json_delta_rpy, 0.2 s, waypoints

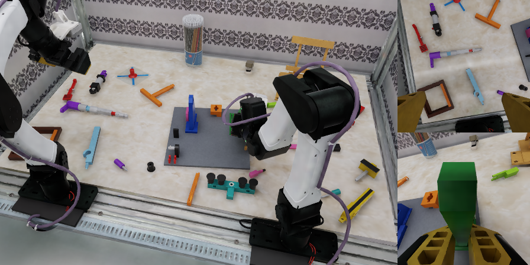R 336 -138 56, 85 25 -47, 15 -96 -25, 12. L 232 332 249, 41 -7 -91, -17 -98 0, 92. Camera -433 -181 755, 69 17 -70, 23 -97 -1

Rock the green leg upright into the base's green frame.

{"right": {"position": {"x": -0.2, "y": -3.5, "z": -6.7}, "rotation": {"roll": -6.1, "pitch": 0.1, "yaw": -1.1}, "grip": 0.00}, "left": {"position": {"x": 0.0, "y": -0.1, "z": 0.1}, "grip": 1.00}}
